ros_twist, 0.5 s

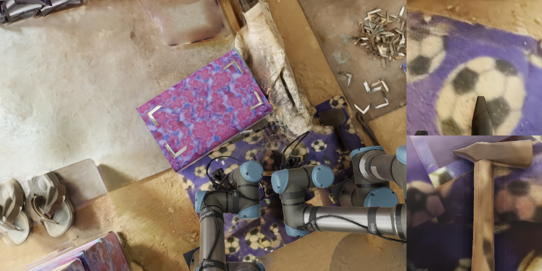R 211 -114 93, 6 15 -99, 91 -40 -1, 87. L 270 168 82, -11 42 -90, 97 25 0, 87. Camera 405 173 1498, 7 -2 -100, -41 -91 -1

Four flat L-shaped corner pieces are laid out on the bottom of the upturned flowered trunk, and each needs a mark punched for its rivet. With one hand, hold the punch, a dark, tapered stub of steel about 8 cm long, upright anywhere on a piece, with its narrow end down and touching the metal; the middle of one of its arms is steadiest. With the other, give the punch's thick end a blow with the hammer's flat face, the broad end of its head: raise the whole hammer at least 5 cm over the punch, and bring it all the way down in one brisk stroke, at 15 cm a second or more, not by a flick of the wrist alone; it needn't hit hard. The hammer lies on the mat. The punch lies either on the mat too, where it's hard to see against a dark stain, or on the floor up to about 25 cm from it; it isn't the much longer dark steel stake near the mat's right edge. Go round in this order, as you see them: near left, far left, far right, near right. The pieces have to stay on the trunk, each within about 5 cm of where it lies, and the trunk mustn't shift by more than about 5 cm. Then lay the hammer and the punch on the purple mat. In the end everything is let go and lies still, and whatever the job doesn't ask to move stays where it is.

finished: true
